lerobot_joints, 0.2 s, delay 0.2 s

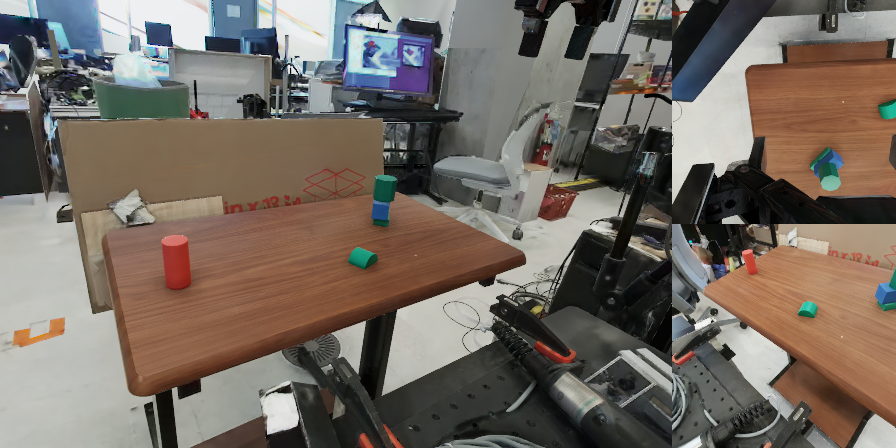R joints -4 -23 -16 -141 -8 125 -14, 419 -165 294, 8 -4 -100, 1 100 -4, 88. Camera 115 314 275, 77 -49 -40, -51 -86 8
{"j1.pos": -4.3, "j2.pos": -23.0, "j3.pos": -15.9, "j4.pos": -140.9, "j5.pos": -8.5, "j6.pos": 124.7, "j7.pos": -14.5, "grip.pos": 100}

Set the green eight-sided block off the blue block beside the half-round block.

{"j1.pos": -2.4, "j2.pos": -9.2, "j3.pos": -14.1, "j4.pos": -131.7, "j5.pos": -4.3, "j6.pos": 127.4, "j7.pos": -6.1, "grip.pos": 100}
